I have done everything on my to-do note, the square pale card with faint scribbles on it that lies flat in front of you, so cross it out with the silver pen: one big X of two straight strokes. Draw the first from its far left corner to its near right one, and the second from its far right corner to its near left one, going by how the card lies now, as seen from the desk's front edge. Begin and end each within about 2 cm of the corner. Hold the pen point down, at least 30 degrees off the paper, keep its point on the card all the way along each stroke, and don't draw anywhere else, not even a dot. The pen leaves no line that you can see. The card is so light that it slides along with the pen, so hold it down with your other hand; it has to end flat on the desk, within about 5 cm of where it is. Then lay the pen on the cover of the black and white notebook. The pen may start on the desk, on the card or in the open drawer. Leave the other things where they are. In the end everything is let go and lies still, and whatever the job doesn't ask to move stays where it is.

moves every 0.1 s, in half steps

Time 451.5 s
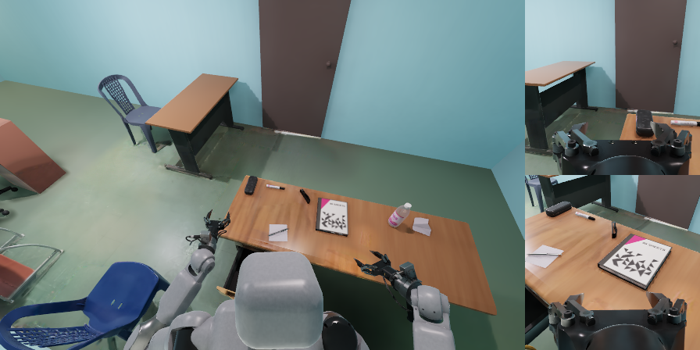C548 R604745347468559574592502538088e603714205 L437741406507523597600500493089e382755263

R498500502e505498503
R494502511500494500500e515494511
R487502523500488502500e530490526
R482504532501484504500e543484538
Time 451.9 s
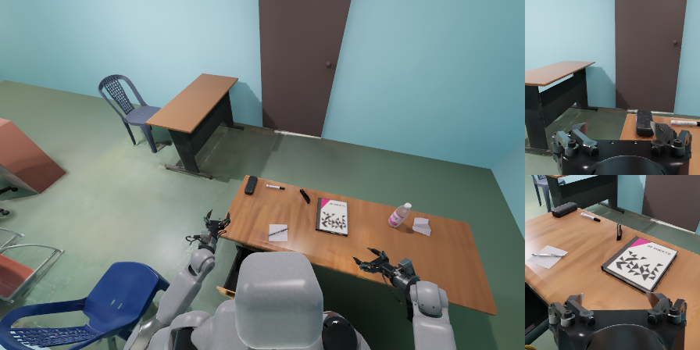C548 R602745350463559572590502544088e608712209 L437741406507523597600500493089e382755263

R476508542501480504500e552478550
R470512549500474502500e561472567
R463516555498470502500e566468582
R458520560499468504500e567464596
